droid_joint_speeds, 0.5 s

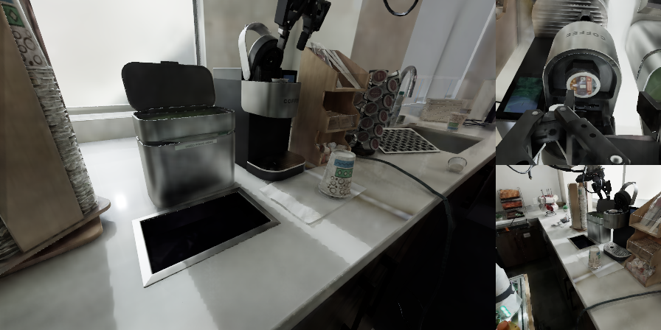R joints 0 3 9 -97 -6 122 7, 668 84 375, 38 -2 -92, -5 100 -5, 66. Camera 265 487 313, 74 -53 -42, -57 -82 3

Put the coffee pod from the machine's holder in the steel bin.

[-0.02, 0.05, -0.02, 0.08, -0.01, -0.01, 0.05, 0.26]
